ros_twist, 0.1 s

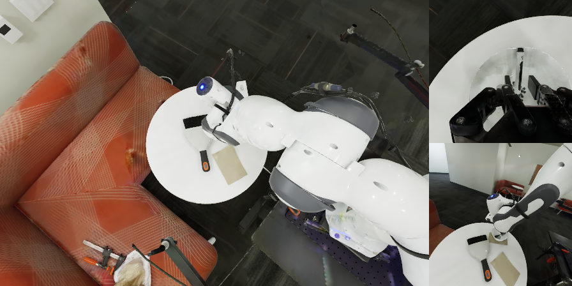R 559 -104 58, -30 -30 -91, -72 70 0, 34. Camera 414 239 998, 15 -18 -97, -77 -64 0

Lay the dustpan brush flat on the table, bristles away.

twist: {linear: {x: 0.005, y: 0.007, z: 0.019}, angular: {x: -0.01, y: -0.01, z: -0.04}}
gripper: {position: 0.033}
